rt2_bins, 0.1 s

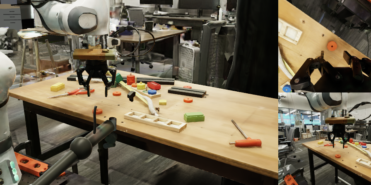R 398 -44 70, -1 -2 -100, -54 84 -1, 54. Camera -446 -809 437, 78 54 -30, 57 -82 0

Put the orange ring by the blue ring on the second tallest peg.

0 128 128 126 128 128 127 86
